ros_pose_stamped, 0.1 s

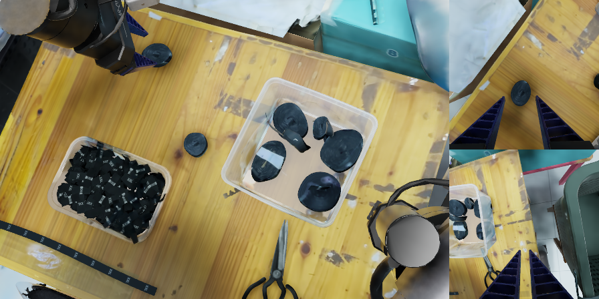R 299 -199 129, 27 8 -96, -18 -98 -13, 15. L 456 248 40, 24 -31 -92, -79 -61 0, 52. Camera 198 -147 854, 17 26 -95, 35 -92 -19
right_pose: {position: {x: 0.2986, y: -0.1990, z: 0.1288}, orientation: {x: -0.985, y: 0.096, z: -0.132, w: 0.053}}
right_gripper: {position: 0.0151}
left_pose: {position: {x: 0.4564, y: 0.2480, z: 0.0398}, orientation: {x: 0.880, y: -0.430, z: 0.181, w: 0.090}}
left_gripper: {position: 0.0521}

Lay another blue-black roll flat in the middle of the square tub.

right_pose: {position: {x: 0.2987, y: -0.1990, z: 0.1288}, orientation: {x: -0.985, y: 0.095, z: -0.133, w: 0.052}}
right_gripper: {position: 0.0144}
left_pose: {position: {x: 0.4562, y: 0.2479, z: 0.0298}, orientation: {x: 0.880, y: -0.430, z: 0.180, w: 0.090}}
left_gripper: {position: 0.0530}
